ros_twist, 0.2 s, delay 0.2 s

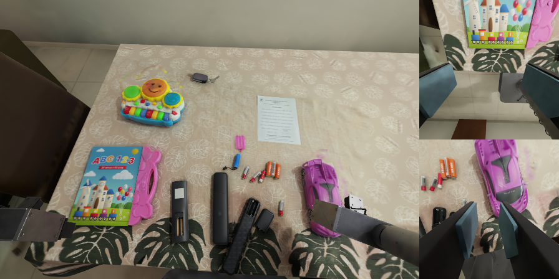R 438 -220 126, 32 -6 -95, -32 -94 -6, 25. L 392 413 163, 0 2 -100, 1 -100 -2, 82. Camera 374 65 608, 48 1 -88, 2 -100 0

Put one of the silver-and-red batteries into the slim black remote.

right_twist: {linear: {x: 0.062, y: 0.128, z: -0.123}, angular: {x: -0.08, y: -0.01, z: 0.22}}
right_gripper: {position: 0.025}
left_twist: {linear: {x: 0.000, y: 0.000, z: 0.000}, angular: {x: 0.00, y: 0.00, z: 0.00}}
left_gripper: {position: 0.082}
